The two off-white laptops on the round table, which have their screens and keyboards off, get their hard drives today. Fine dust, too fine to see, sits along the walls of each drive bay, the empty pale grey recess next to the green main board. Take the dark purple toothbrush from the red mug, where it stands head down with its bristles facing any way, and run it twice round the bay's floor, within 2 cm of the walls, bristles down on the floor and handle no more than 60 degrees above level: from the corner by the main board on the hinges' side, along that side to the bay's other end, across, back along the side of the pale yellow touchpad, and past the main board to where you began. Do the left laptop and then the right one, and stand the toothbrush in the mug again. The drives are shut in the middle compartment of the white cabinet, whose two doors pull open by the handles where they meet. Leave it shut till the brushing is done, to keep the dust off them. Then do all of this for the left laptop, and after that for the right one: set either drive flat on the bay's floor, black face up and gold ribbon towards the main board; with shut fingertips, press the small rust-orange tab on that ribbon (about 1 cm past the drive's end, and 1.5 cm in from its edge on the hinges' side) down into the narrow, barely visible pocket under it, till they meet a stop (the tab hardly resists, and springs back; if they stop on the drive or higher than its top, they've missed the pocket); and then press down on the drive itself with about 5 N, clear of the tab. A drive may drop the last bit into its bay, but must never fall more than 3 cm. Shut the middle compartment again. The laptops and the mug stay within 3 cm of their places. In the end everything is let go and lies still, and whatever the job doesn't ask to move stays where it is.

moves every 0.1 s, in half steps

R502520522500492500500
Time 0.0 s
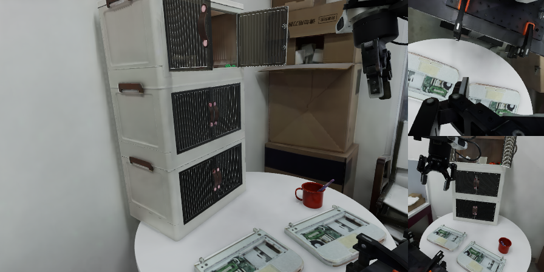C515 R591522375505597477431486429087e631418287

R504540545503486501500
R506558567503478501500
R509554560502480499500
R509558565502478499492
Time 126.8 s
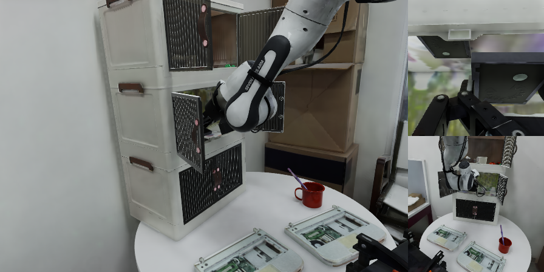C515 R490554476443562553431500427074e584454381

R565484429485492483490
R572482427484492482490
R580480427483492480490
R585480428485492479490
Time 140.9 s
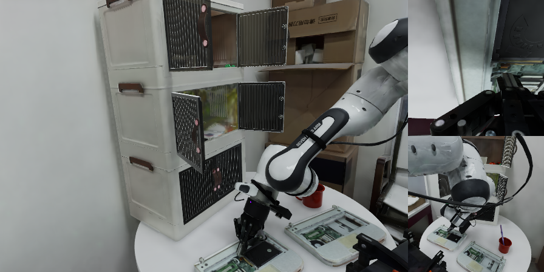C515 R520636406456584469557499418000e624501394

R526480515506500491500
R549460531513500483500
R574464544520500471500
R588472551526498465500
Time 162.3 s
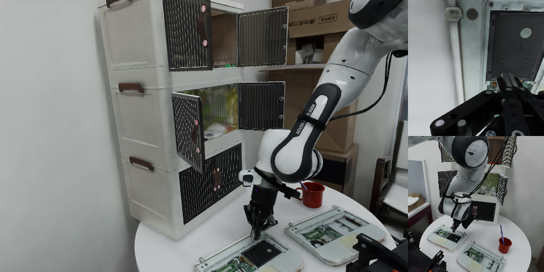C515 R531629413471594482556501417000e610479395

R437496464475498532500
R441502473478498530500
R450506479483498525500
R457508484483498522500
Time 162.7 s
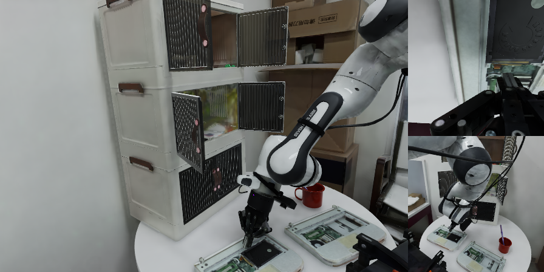C515 R524631408461588474556500417000e617488395

R464504487486498518500
R474504495490498514500
R481502500493498511500
R488502503494498509500
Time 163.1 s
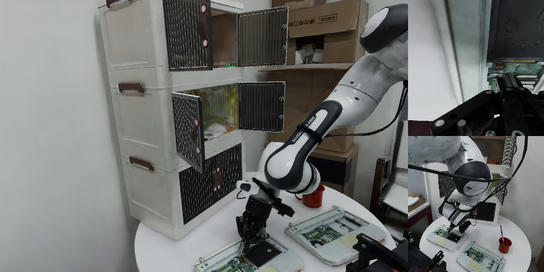C515 R522635406457586471555500417000e618495395

R489502505495496508500
R491502505495496508500
R491500505495496508500
R493496504494496506500
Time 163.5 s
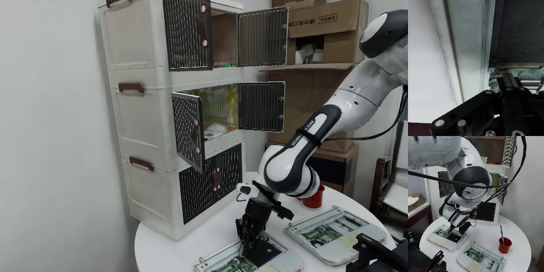C515 R521637406457585471555500417000e618497395

R493492504496496505500e503500501
R493488504496496505500
R495484503496496505500
R494484501496496505500
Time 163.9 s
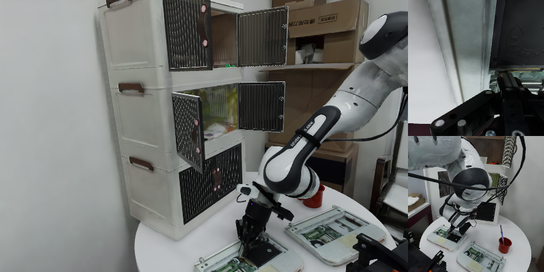C515 R521637406456585471555500417000e618498395

R494484501496496505500
R494486501498496504500
R497488502
R501490502
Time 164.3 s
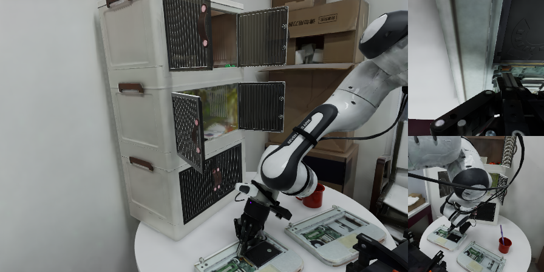C515 R520636407455584469556500417000e618498395

R504494500
R507496500
R506498499
R503498498
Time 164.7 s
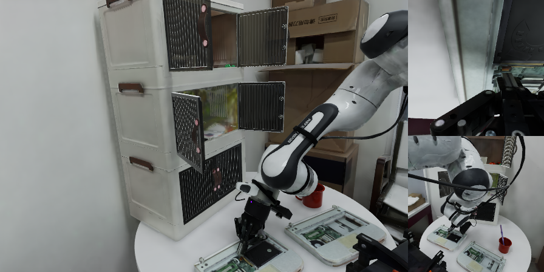C515 R520636407455584469556500417000e619498395

R501496497
R500496496
R500498496
R501498497
hold
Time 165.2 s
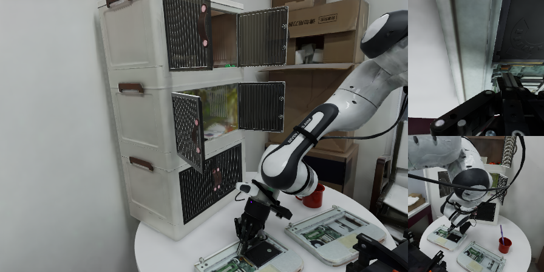C515 R520636407455584469557500418000e619497395

hold
hold
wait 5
R526482515505502490500
R548464529513502480500
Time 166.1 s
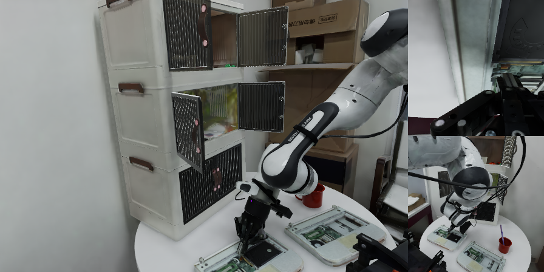C515 R521635407456584469557500418000e618495395

R574466544520502471500
R589474553526500463500
R582486548527498464500
R577492549529498463500
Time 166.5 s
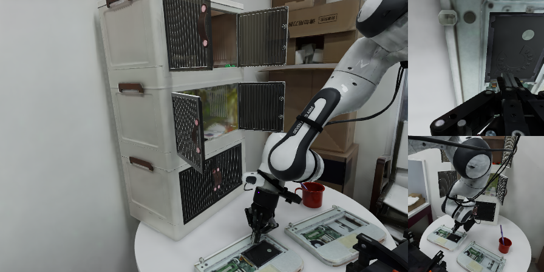C515 R534632414469592477556498417000e614483395

R575498550529498463500
R570500544527498467500
R572500547527498467500
R573500549527498467500
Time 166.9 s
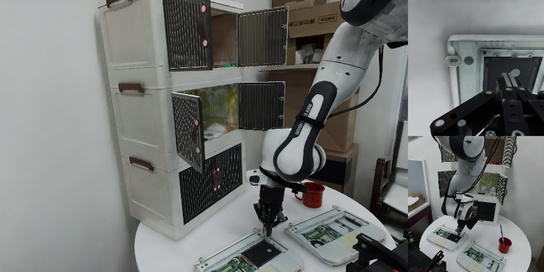C515 R545632421486598488556498417000e603474393

R568500545526498470500
R548514532520498478500
R528528518515498486500
R508538505509498492500
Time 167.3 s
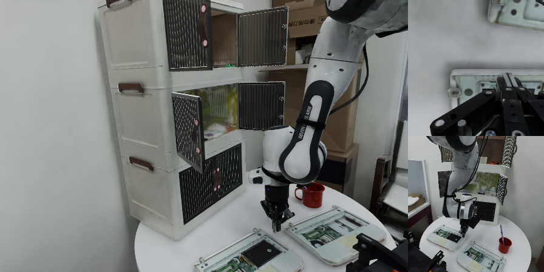C515 R554632426498600497555498417000e594470391

R497546499505498497500
R485542495
R477538493
R472534494
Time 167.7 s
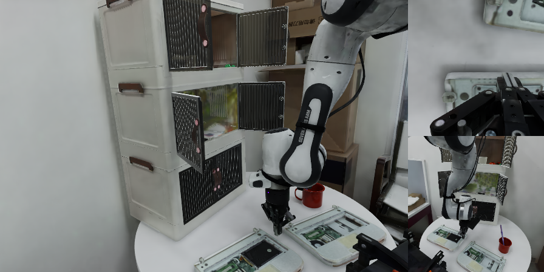C515 R554634425499600497555498417000e592471391

R471530495
R471528495506496501500
R470528493506496501500
R476528496
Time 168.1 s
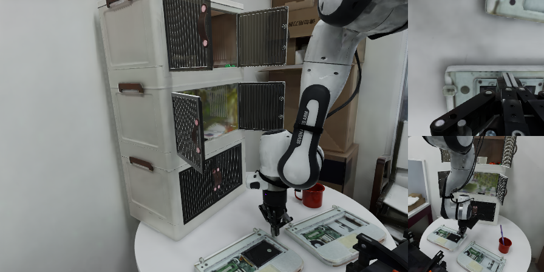C515 R551634424500600497555498417000e590471390

R475528494
R477528493
R481528495
R485528498
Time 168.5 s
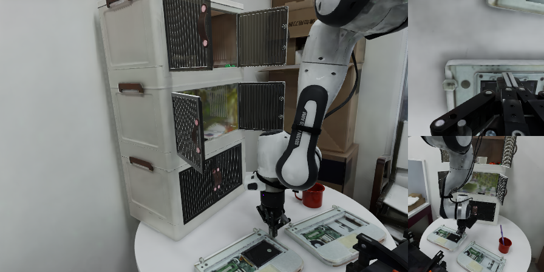C515 R550634423500600498556498417000e588472390

R487528498
R488528500
R488526500
R491520501
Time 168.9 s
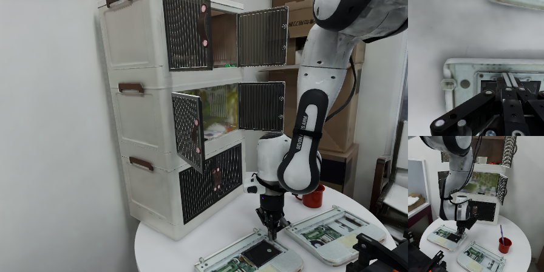C515 R549637422499600499556499417000e587474390

R493512504
R496502505
R499496506
R501494502
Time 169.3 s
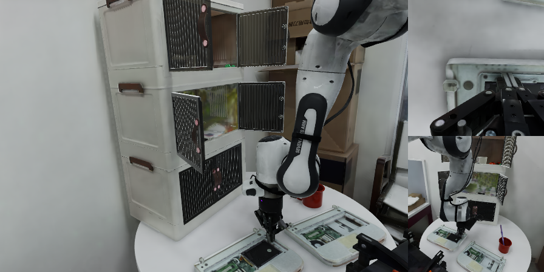C515 R548639423499600499557500418000e587475390

R502494499
R502494496
R502494496
R502494496
R502494496
R502494496
R502494496
R502474496
R502452496
R480442479492500510500
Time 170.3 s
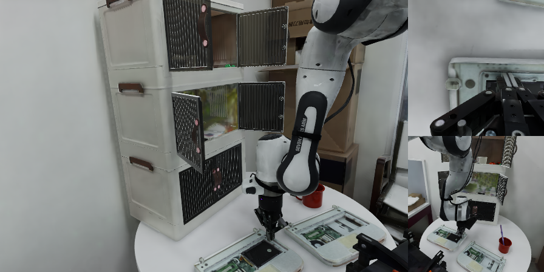C515 R547636423498600500557501418000e587474390

R455440462484500519500
R462454462484500517500
R455472455480500524500
R449484452476498529500
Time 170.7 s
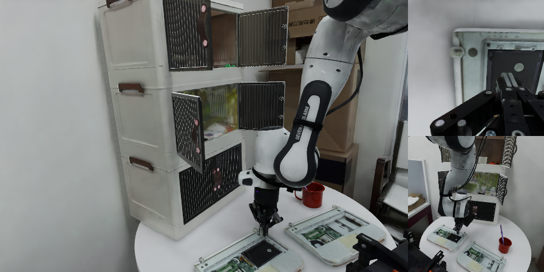C515 R540630419489599494556501417000e594471391

R455492457478498525500
R444500459476498529500
R437508459473500536500
R424508458470500540500
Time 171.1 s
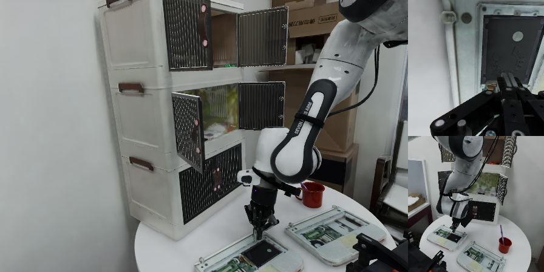C515 R533628412477596484557500418000e604475393

R423508463470500542500
R435510479475502536500
R443516491480502532500
R450522498484502527500
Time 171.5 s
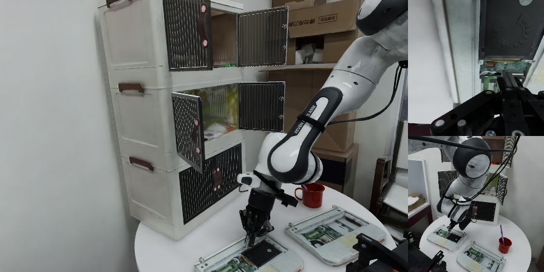C515 R526629406464589474557499418000e615484395

R453524501484500524500
R460518504488500519500
R469518510491500515500
R477518512493502511500
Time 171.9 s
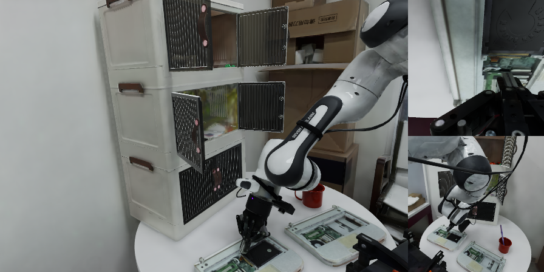C515 R522632405459586470557499418000e618492395

R482518513496502509500
R487520513496500509500
R487520513495500508500
R490518514497500507500
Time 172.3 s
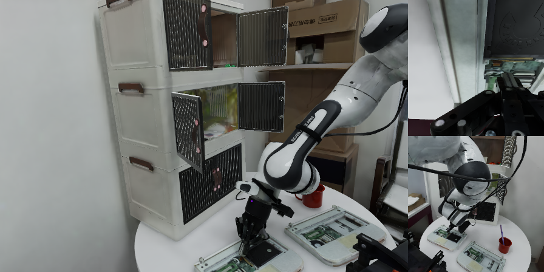C515 R521634405458585470557499418000e618494395

R490514514497500507500
R491510512497500507500
R491506512497500507500
R491504512497500507500
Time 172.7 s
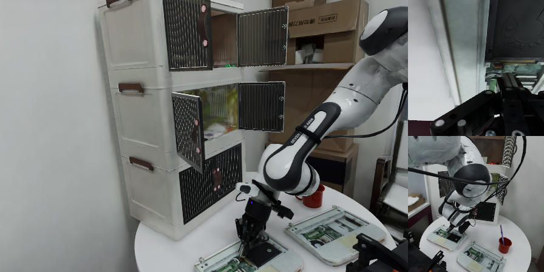C515 R521635405457585470556499417000e618496395

R491504512497500507500
R492502510
R493500507e500506500
R495500503e498502501
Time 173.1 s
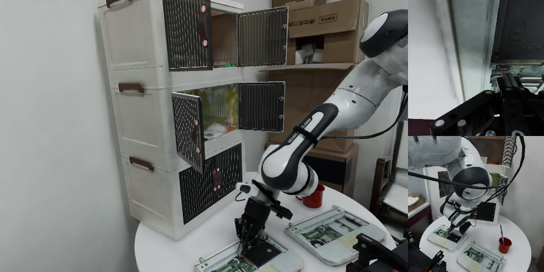C515 R520636406455584469556500417000e618497395

hold
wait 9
R502506499
R502512499
R502512499
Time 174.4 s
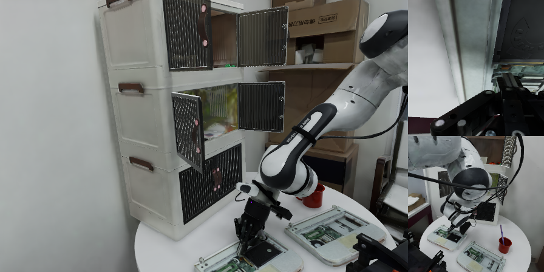C515 R520636406454583469556500417000e618498395

R502518499
R501522502
R501522502
R502526503
R500530504
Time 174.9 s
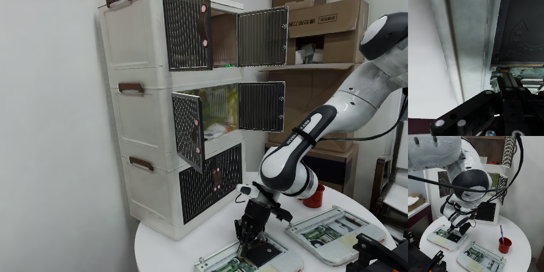C515 R520637406454583468556500417000e618499395

R500528504e479510501
R500524504e479508501
R499518506
R498514508
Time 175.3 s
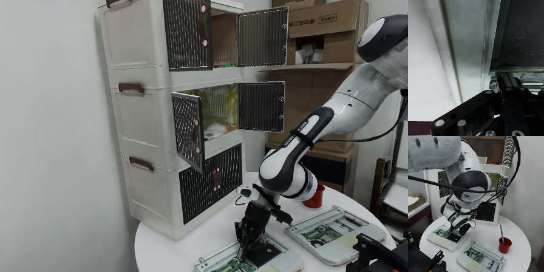C515 R520639405454583468557499418000e617499395

R501512509
R503512508
R503512508
R504512507
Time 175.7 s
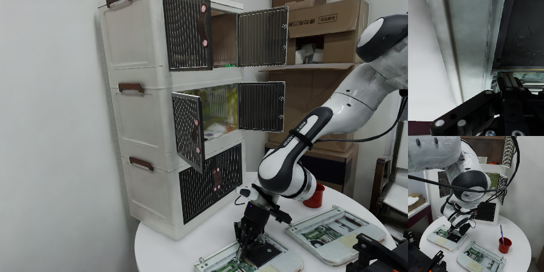C515 R520639406454583468557499418000e616499395

R503512505
R505512504
R505512504
R505512504
R505512504
R505512504
R505490504
R505470504
R522462510
R542454511
R561458511
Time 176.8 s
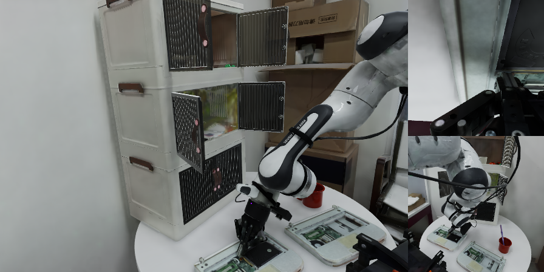C515 R521638409455584469557500418000e617498395

R572464507
R571470501
R559484492
R541494486
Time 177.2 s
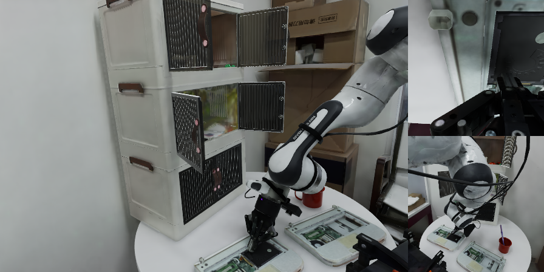C515 R530637412455584471555501417000e622495395

R527498483
R513500483
R506500482
R501500483
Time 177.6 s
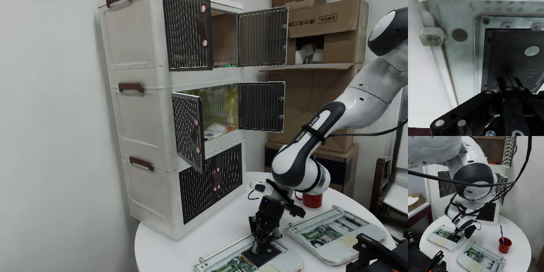C515 R533639412456585471556501417000e623496395

R499502484
R499506484
R499512484
R499516484
R500516486
R500516486e500514500
R500516486e500514500
R500516486
R499516484
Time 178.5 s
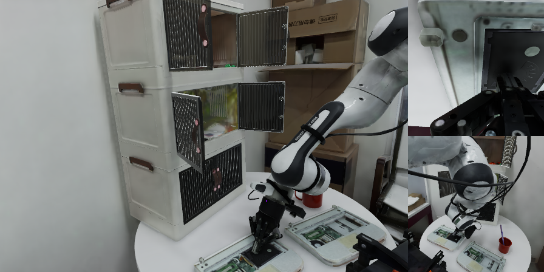C515 R533639412455584470556501417000e623495395

R500516486
R500516486
R500516486
R499516484
R500516486
R500516486
R499516484
R500516486
R500476486
R500438486
R497398495497504499514
R496360505496510500500
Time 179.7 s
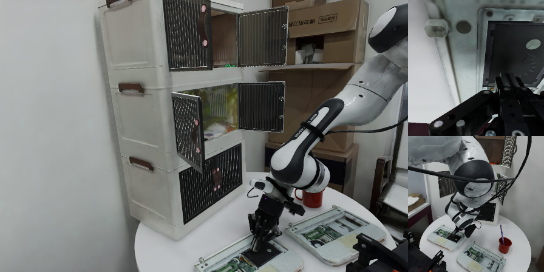C515 R531635412454584471556502417008e624492395

R492344533497526502515
R494342555495538503505
R495352569496548505518
R492364575496554505514
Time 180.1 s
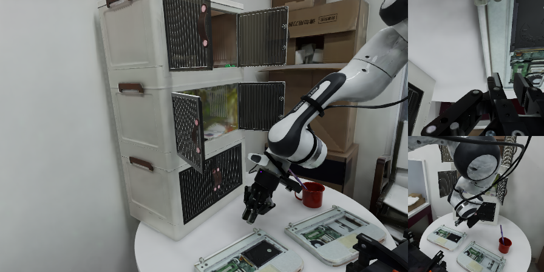C515 R528615424448583480540503409026e627480393

R491372576495556508525
R486374577495556508515
R484374580495556508527
R485374582495556508520
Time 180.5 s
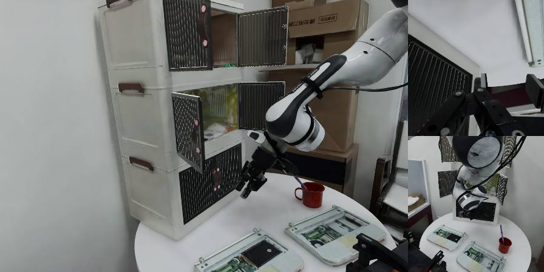C515 R525600440441580495514504401053e628473391

R486374584495556508525
R486376584497556507516
R489378585497556507524
R487380586497556507515
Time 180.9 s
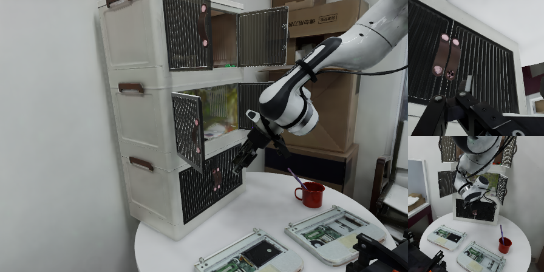C515 R521584455438577512486504401081e626465389

R484380588496556505510
R481380592496558505500
R482380596497558507500
R484384599497558507500
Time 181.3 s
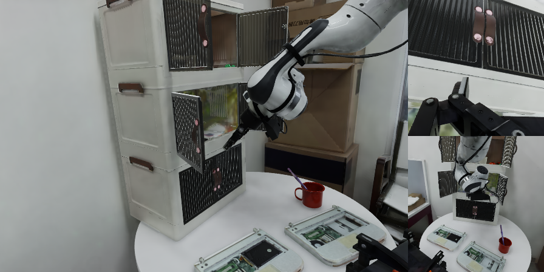C515 R517568470440574529459502409087e618457387

R488388599496558505500
R490390602496558505500
R497420570498542504500
R503448538498526501500
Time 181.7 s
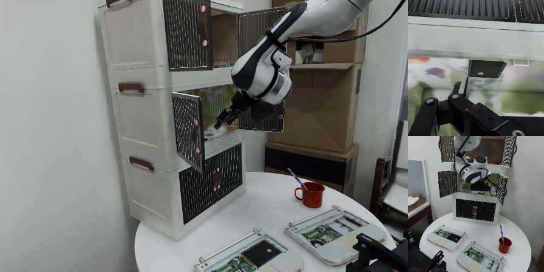C515 R513553483446572543439501421087e606450384

R512480511496514500500
R522502501496510500500
R525508499496508500500
R521506496496506500500
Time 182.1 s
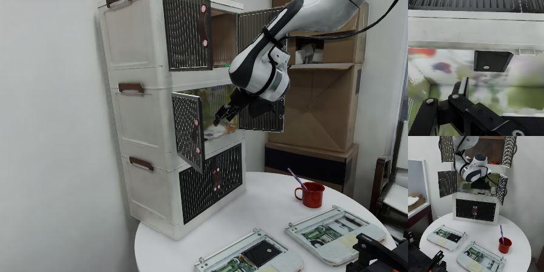C515 R514551485447572545436501423087e604449383

R515504493496504500500
R508502490
R505500490
R504498491
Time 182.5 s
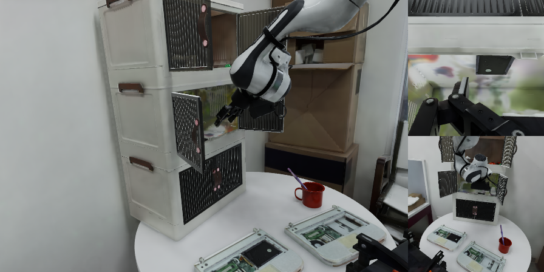C515 R515552485448573544435500424087e604448382

R503496493
R501494494
R501496497
R498498497
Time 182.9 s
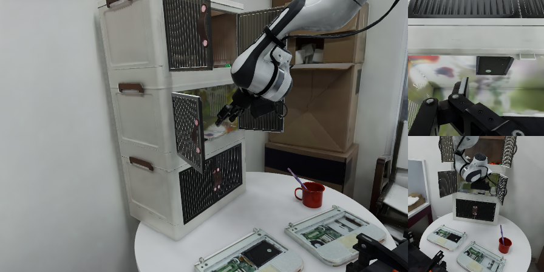C515 R516552484448573544435500424087e604448382

R497500499
hold
hold
hold
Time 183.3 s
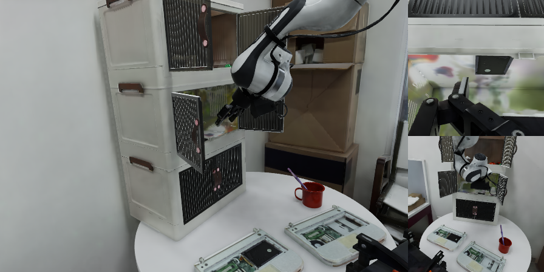C515 R516552484448573544435500424087e605447382

hold
hold
hold
R481518514501500502500
R464534529502500503500
